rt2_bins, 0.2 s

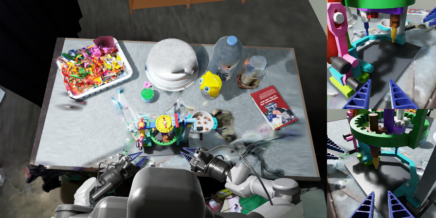R 359 -115 116, 49 81 -33, 86 -51 2, 21. L 335 81 77, 69 -69 -21, -71 -71 0, 29. Camera 39 -12 1326, 40 0 -91, 5 -100 2

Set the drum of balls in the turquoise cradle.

0 126 112 128 129 132 100 190 128 128 128 128 128 128 181
